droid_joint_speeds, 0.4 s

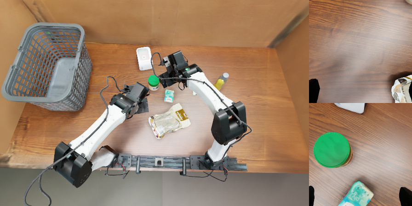R joints 27 107 88 -42 -2 -4, 418 -30 163, 43 26 -86, 52 -86 0, 88. L joints -31 74 58 -57 -14 -40, 251 141 159, 36 6 -93, 16 -99 0, 95. Camera -41 38 943, 37 0 -93, 2 -100 1

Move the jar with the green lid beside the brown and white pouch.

[0.08, 0.17, 0.12, 0.04, 0.02, 0.04, 0.10, 0.00, -0.01, -0.01, -0.01, -0.01, -0.01, 0.03]
